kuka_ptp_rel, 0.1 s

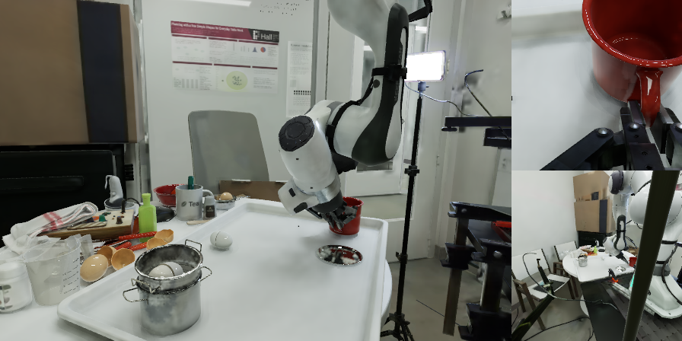R joints -5 47 -9 -122 -78 139 -17, 433 -242 49, -13 -71 -69, -98 17 1, 13. Camera 330 511 309, 39 -90 -17, -92 -40 0

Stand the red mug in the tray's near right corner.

PTP_REL {A1 -0.02, A2 -0.08, A3 0.03, A4 -0.04, A5 0.00, A6 -0.03, A7 0.01}
GRIP(0.4)
